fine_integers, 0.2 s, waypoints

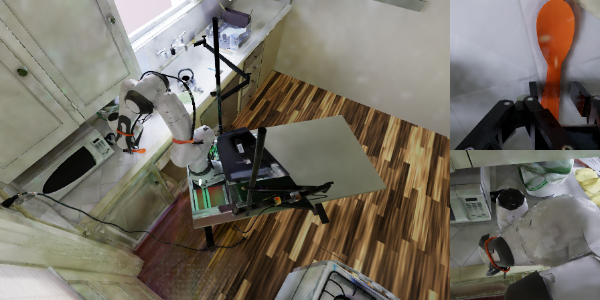R 424 -273 13, 6 0 -100, 24 97 1, 43. Camera -42 619 1294, -10 -52 -85, -98 19 0
42445,-27320,1337,3747,30634,122,4294

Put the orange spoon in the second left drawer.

42425,-27405,1228,3899,30676,-117,200
